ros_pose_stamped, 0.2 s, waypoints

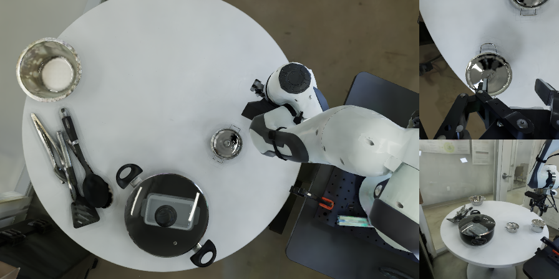R 399 -133 130, 2 1 -100, 99 -13 2, 74. Camera 486 94 1393, 3 -4 -100, -93 -38 -1
pose: {position: {x: 0.3989, y: -0.1331, z: 0.1303}, orientation: {x: 0.753, y: 0.658, z: 0.011, w: 0.006}}
gripper: {position: 0.0740}

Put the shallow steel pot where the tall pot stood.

pose: {position: {x: 0.4399, y: -0.0629, z: 0.1205}, orientation: {x: 0.750, y: 0.662, z: -0.001, w: -0.001}}
